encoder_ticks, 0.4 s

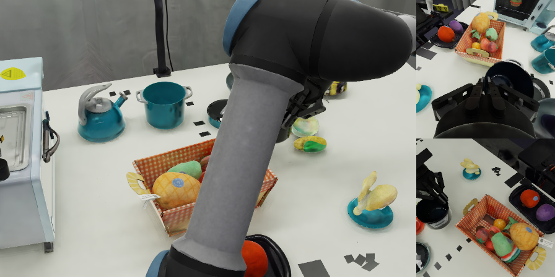R joints -225 -49 71 -77 -70 -160, 573 -261 131, -14 62 -77, 95 31 7, 8. Camera -411 234 915, 76 -24 -61, -30 -95 0
-508,1487,2859,1168,1249,224,8

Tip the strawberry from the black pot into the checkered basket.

-516,1493,2865,1162,1263,203,0
